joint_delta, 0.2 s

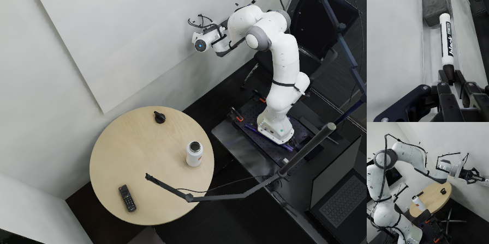R joints 2 27 -2 -117 -89 136 -1, 655 -136 257, 41 -71 -57, -81 1 -59, 17. Camera -226 870 1582, 35 -30 -89, -65 -76 0

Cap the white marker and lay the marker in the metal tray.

R504528499523472507537484
